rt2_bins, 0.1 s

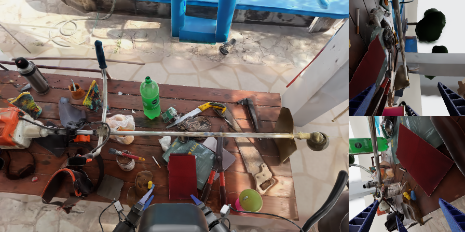R 239 -128 119, 80 41 -44, -39 -20 -90, 98. L 271 67 162, 85 -52 -3, 4 0 100, 102. Camera 57 -19 1254, 49 -2 -87, -2 -100 1

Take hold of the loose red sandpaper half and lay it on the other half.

0 128 128 129 129 127 127 1 128 128 129 128 128 128 0
